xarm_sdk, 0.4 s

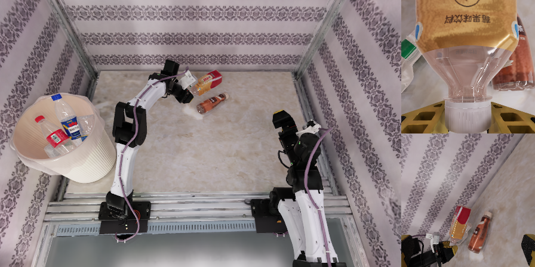R 258 -297 263, 98 6 -18, -12 -50 -85, 93. L 515 49 96, 32 -53 -79, -83 -56 4, 28. Camera -181 25 950, 49 -3 -87, -3 -100 2
right.set_servo_cartesian([257.8, -296.8, 263.1, -101.8, -29.2, -80.7])
right.set_gripper_position(849)
left.set_servo_cartesian([515.3, 49.4, 95.7, 176.8, -38.1, -54.0])
left.set_gripper_position(260)

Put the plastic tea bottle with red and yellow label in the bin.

right.set_servo_cartesian([257.7, -296.6, 263.1, -101.8, -29.2, -80.7])
left.set_servo_cartesian([467.0, 109.7, 182.9, 180.2, -43.1, -37.2])
left.set_gripper_position(28)
